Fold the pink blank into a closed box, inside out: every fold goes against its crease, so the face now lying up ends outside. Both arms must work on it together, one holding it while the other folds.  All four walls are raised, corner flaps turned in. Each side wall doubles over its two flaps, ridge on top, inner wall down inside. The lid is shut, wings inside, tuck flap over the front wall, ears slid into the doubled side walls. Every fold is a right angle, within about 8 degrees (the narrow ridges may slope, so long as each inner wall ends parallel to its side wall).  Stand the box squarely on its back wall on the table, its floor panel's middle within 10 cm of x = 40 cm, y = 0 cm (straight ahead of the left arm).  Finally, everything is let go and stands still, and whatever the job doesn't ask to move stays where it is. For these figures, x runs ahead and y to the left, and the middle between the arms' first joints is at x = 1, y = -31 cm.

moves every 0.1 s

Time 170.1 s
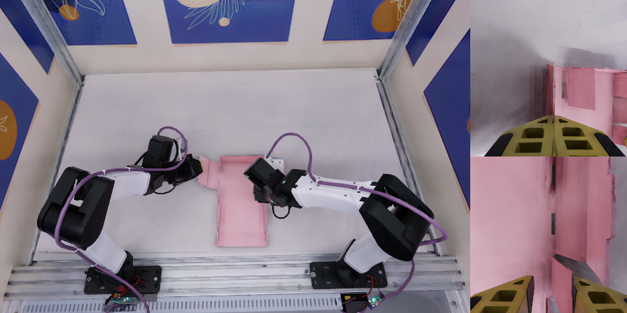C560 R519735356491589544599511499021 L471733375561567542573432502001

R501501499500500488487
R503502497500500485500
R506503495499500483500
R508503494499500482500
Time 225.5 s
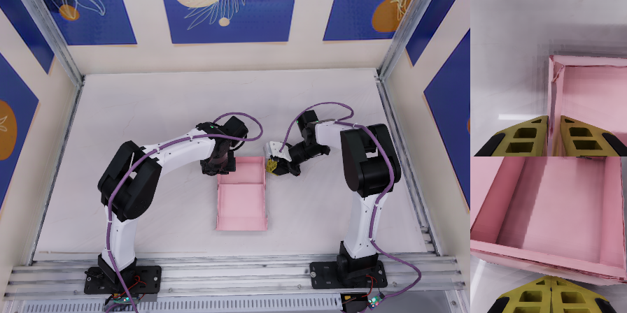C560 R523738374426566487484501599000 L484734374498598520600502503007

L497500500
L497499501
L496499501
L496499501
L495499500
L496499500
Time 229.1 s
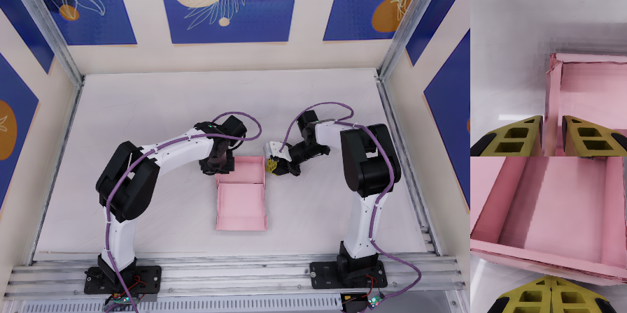C560 R523738374426566487484501599000 L483732374498598520600502503017

L498444499
L498441498
L494463495
L491486491497500503500
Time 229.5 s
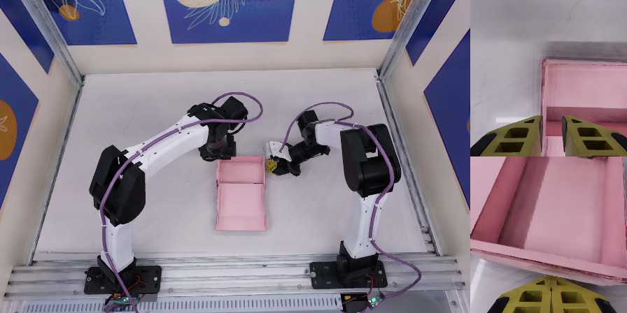C560 R523738374426566487484501599000 L485715376501597524600498503017

L481502491496500504512
L475504493497501503512
L468504495498501502519
L468503496499501501513
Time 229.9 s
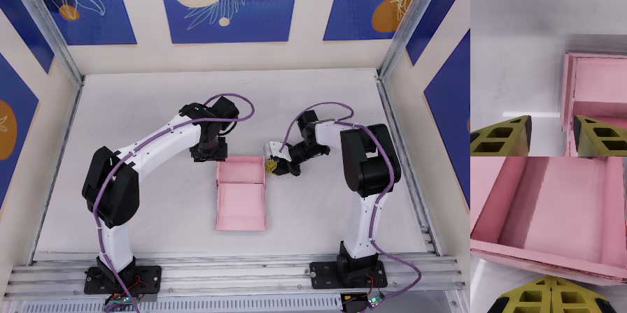C560 R523738374426566487484501599000 L477715374498598521600501504037

L477510497499501500509
L486519498
L499525500
L509526503501502498500
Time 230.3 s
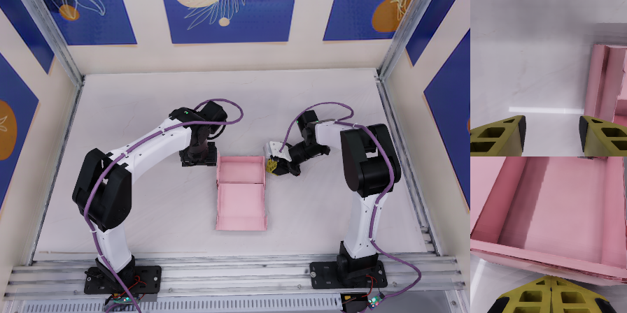C560 R523738374426566487484501599000 L471719372496598518600503504043

L521520506503502498500
L528519505502502498500
L531524503
L533527503
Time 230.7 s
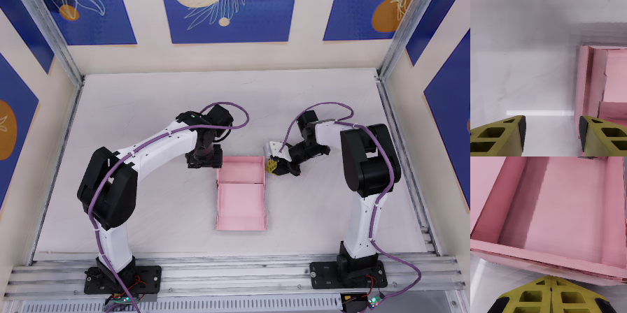C560 R523738374426566487484501599000 L476723372497598519600502501043

L528527506
L522526507502498499500
L516525507502498499500
L512521506502498499500
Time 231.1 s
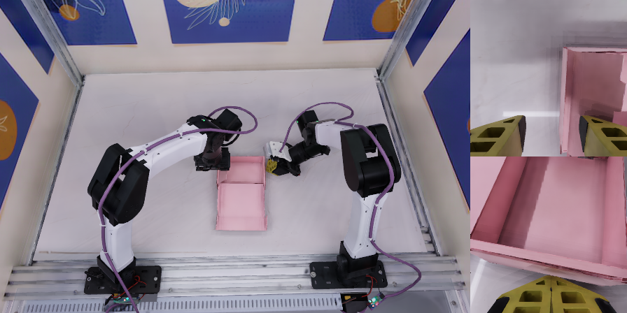C560 R523738374426566487484501599000 L480727373498598519600502501043

L509522504
L507524502
L506527500
L504529499
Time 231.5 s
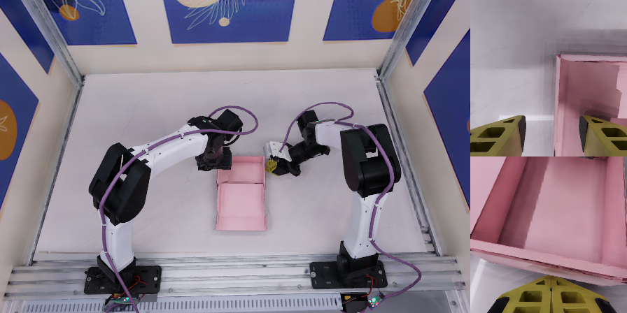C560 R523738374426566487484501599000 L482728375500598521600500502043

L504530498
L504529498
L504526498
L504523498
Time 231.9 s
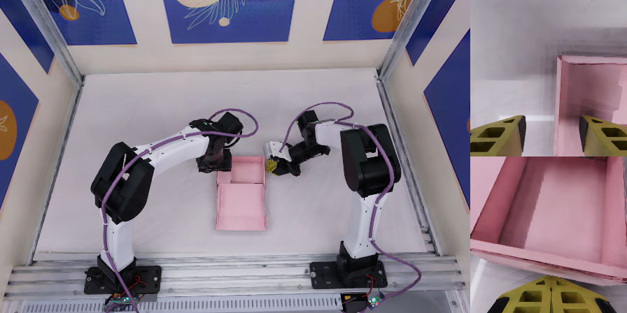C560 R523738374426566487484501599000 L482731375500598521600500502043

L504521498
L503520497
L503520497
L503520496
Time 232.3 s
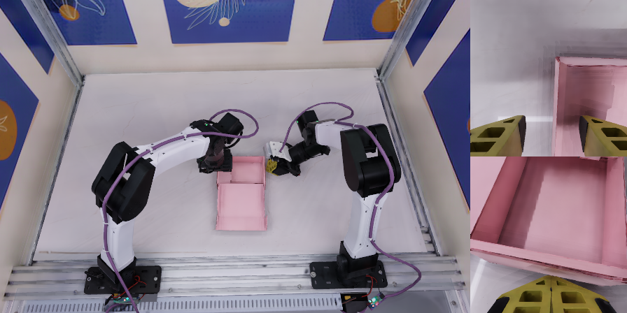C560 R523738374426566487484501599000 L482733375500598521600500502043

L502517497
L500510499
L500502502
L499499502
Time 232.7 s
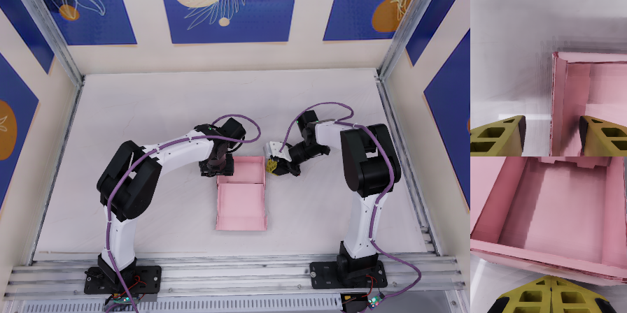C560 R523738374426566487484501599000 L483736374499598520600501502043

L499499501
L498499500
hold
hold
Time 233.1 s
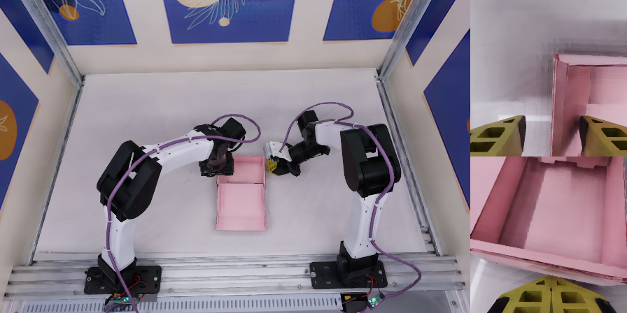C560 R523738374426566487484501599000 L483736374498598520600501503043

L499499500500500500464
L499499500500500500464
L499499500500500500482
L499499500
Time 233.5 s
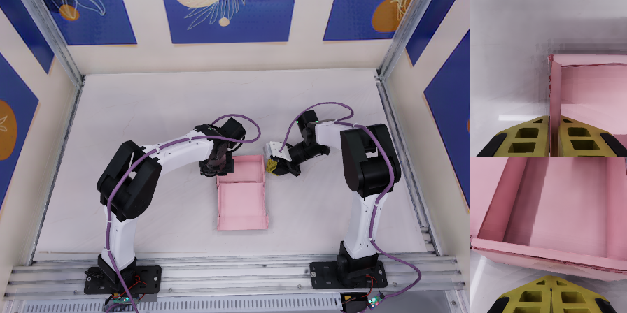C560 R523738374426566487484501599000 L483736374498598520600501503006

hold
hold
L500500499
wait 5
L500500499500500500493
L500500499500500500493
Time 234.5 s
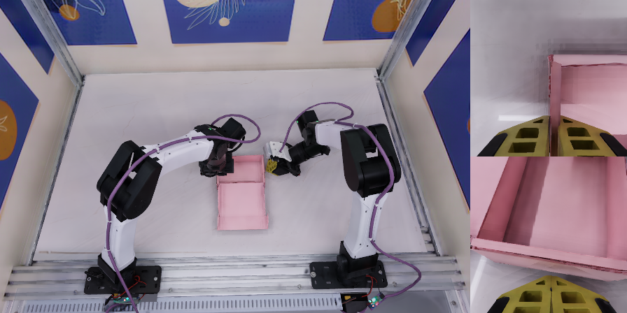C560 R523738374426566487484501599000 L483736374498598520600501503006

L500500499500500500494
L500500500500500500494
L500500500500500500494
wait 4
R508497501495500504500
R516495502489500507500
R523492502484500510500
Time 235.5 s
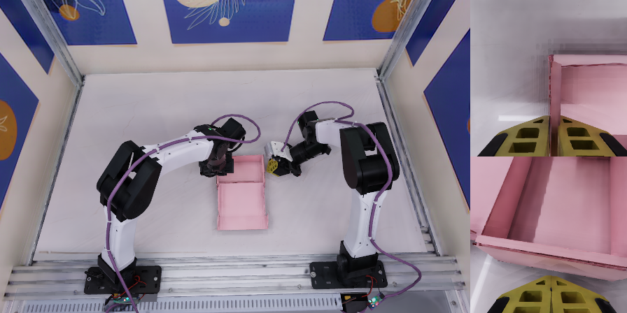C560 R524738375424563483483505598000 L483736374498598520600501503006

R528489504482501511500
R521488498486501509500
R515485490485499509500 L499500501500503500494
R511483486485499509500 L499500503500506500494
